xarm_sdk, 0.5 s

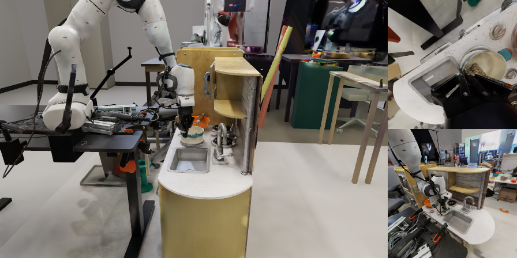R 512 56 71, -1 0 -100, 49 87 -1, 4. Camera 664 -1162 564, -8 93 -35, 100 9 0
arm.set_servo_cartesian([511.6, 56.3, 70.6, -179.7, -0.3, 150.4])
arm.set_gripper_position(41)

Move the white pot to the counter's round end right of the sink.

arm.set_servo_cartesian([514.6, 21.6, 109.6, -179.8, -0.1, 151.2])
arm.set_gripper_position(1)
